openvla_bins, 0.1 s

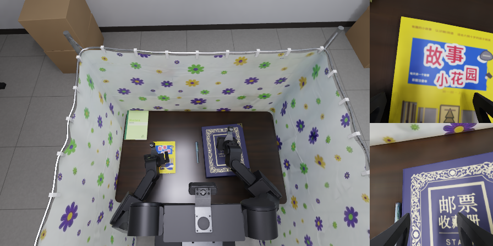R 213 91 1179, -16 -29 94, 98 6 18, 52. L -162 204 1278, 8 -12 99, 98 -17 -10, 98. Camera 1289, -1 -40 -92

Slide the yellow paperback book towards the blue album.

128 128 128 128 128 128 132 133 128 129 127 128 128 251
